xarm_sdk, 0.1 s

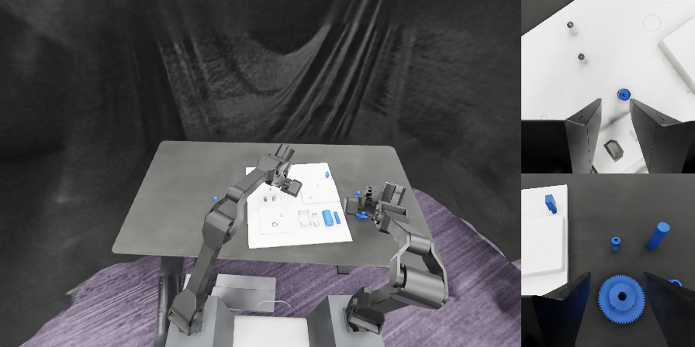R 377 -357 69, 71 -5 -70, -8 -100 -2, 50. L 474 -43 50, 34 -19 -92, -52 -86 -1, 27. Camera -90 22 844, 62 2 -78, 0 -100 -2
right.set_servo_cartesian([377.2, -357.5, 68.9, -178.3, -45.7, -6.1])
right.set_gripper_position(490)
left.set_servo_cartesian([474.1, -42.6, 50.1, -179.1, -22.6, -31.4])
left.set_gripper_position(264)

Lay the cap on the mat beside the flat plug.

right.set_servo_cartesian([377.2, -357.5, 68.9, -178.4, -45.7, -6.0])
right.set_gripper_position(491)
left.set_servo_cartesian([472.2, -55.3, 49.3, -179.1, -22.6, -33.4])
left.set_gripper_position(268)
